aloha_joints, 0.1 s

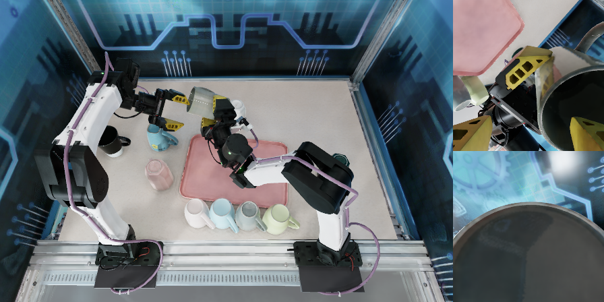R joints 52 114 57 72 32 103, 390 52 251, 92 32 22, 7 42 -91, 79. L joints -4 102 94 -67 61 -56, 355 134 256, 6 -87 -49, 66 -33 67, 60. Camera -115 0 850, 50 1 -87, 0 -100 -1
[-0.063, 1.786, 1.647, -1.172, 1.059, -0.986, 0.65, 0.914, 1.988, 0.994, 1.262, 0.566, 1.792, 0.85]

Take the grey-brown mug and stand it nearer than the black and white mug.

[-0.094, 1.745, 1.599, -1.031, 1.012, -1.092, 0.65, 0.913, 1.991, 0.995, 1.252, 0.564, 1.791, 0.60]
